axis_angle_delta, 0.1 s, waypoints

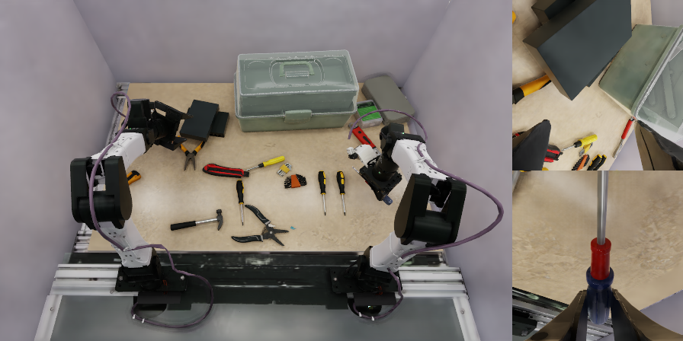R 248 -382 80, 1 -1 -100, 62 -79 2, 20. L 461 244 128, 69 -32 -65, 56 -33 76, 82. Camera -159 14 975, 48 -1 -88, 0 -100 1

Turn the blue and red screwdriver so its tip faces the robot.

right position: 0.0 -1.8 -3.8; rotation: 0.00 0.05 1.00 18.3; gripper: 0.0
left position: -0.1 0.0 -0.1; rotation: 0.37 -0.86 0.36 0.3; gripper: 8.2
